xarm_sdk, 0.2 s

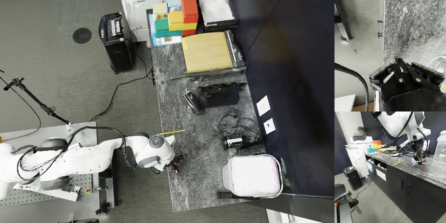R 819 -30 71, 24 -25 -94, 96 16 21, 11. Camera 768 -132 1427, 3 30 -95, 100 -10 0
arm.set_servo_cartesian([819.3, -29.9, 70.6, 167.4, 16.3, 95.8])
arm.set_gripper_position(114)

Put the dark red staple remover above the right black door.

arm.set_servo_cartesian([819.3, -74.1, 61.2, 169.3, 16.8, 92.7])
arm.set_gripper_position(2)
